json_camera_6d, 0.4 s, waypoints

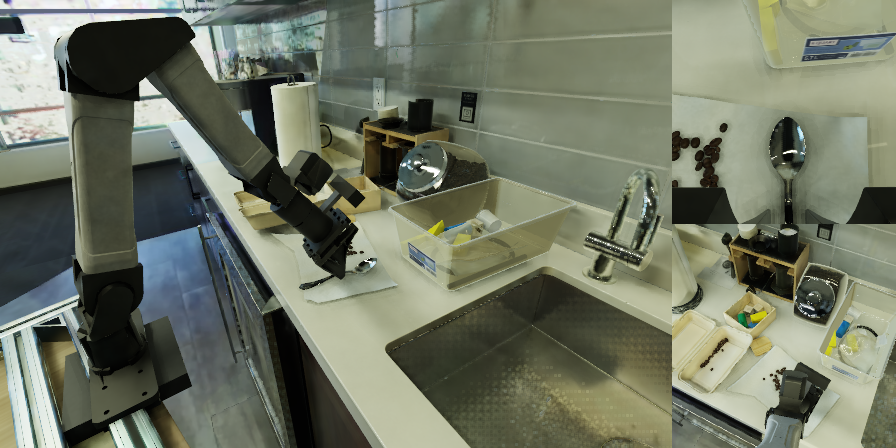R 1 93 697, 64 55 53, 35 40 -85, 29. Camera 418, -6 -89 -45
{"arm": {"position": [0.001, 0.093, 0.697], "rotation": [0.680, -0.730, -0.067, 0.349, 0.402, -0.846], "gripper": 0.029}}

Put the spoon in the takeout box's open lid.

{"arm": {"position": [0.003, 0.092, 0.697], "rotation": [0.675, -0.735, -0.064, 0.356, 0.401, -0.844], "gripper": 0.029}}
